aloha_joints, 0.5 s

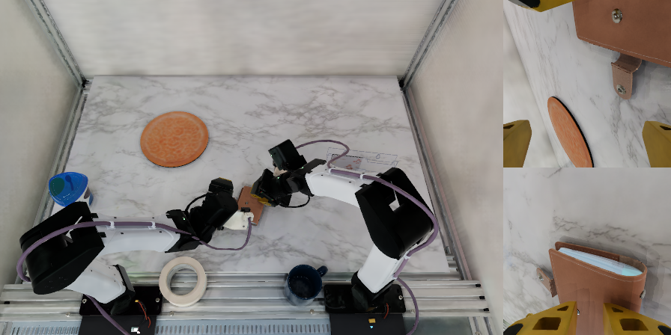R joints 36 98 52 -17 -23 59, 274 -39 37, 13 55 -82, -30 -77 -56, 16. L joints -58 84 33 5 -34 64, 257 60 67, 76 -20 -61, -58 22 -79, 74. Camera -164 -6 944, 51 -2 -86, -1 -100 1
[-1.006, 1.471, 0.583, 0.080, -0.595, 1.114, 0.80, 0.620, 1.714, 0.915, -0.299, -0.397, 1.027, 0.18]

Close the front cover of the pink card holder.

[-0.989, 1.552, 0.568, 0.178, -0.574, 1.133, 0.80, 0.547, 1.714, 0.789, -0.056, -0.503, 0.972, 0.00]
